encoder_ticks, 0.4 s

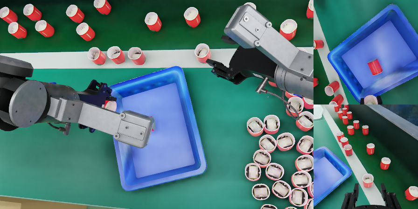R joints 32 71 -66 -104 52 1 22, 411 -130 87, 43 75 -51, 87 -49 0, 44. L joints -116 26 136 -128 -70 46 -2, 302 77 90, 21 -8 -98, -94 25 -22, 26. Camera 158 -199 707, 23 27 -93, 9 -96 -26
2417,2855,1293,864,2638,2063,2293,44,732,2341,3601,594,1252,2570,2022,26

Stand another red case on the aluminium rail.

2417,2855,1293,864,2638,2063,2293,44,812,2717,3645,589,1398,2404,2076,15
